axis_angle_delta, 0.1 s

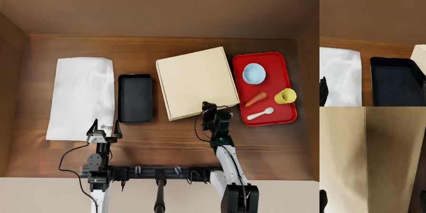R 318 -230 79, 69 17 -71, -69 -16 -71, 94. L 243 242 184, 100 -4 -8, -3 -99 12, 95. Camera 154 0 1056, 18 0 -98, 1 -100 0

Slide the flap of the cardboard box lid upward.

right position: 1.5 0.4 -0.3; rotation: 0.67 0.48 0.56 0.3; gripper: 9.5
left position: 0.0 0.0 0.0; rotation: -0.07 -0.99 -0.08 0.1
